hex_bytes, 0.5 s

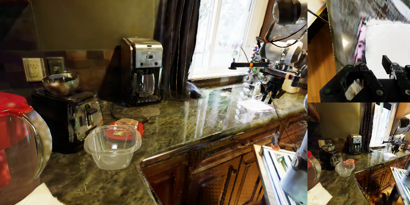R 689 356 969, -24 97 -10, -38 0 93, 40. Camera 409, 2 38 93, 100 -5 0

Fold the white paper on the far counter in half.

80B7D28948008008008EC
